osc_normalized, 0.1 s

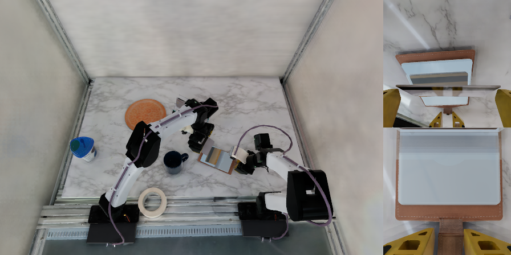R 205 -228 19, 20 42 -88, 91 -42 1, 25. L 297 -72 70, -13 -23 -97, 87 -50 0, 84. Camera -160 16 970, 51 -3 -86, -2 -100 2

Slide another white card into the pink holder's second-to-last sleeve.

[0.000, 0.000, 0.000, 0.000, 0.000, 0.000, 0.57, 0.000, 0.000, 0.000, 0.000, 0.000, 0.000, -0.69]
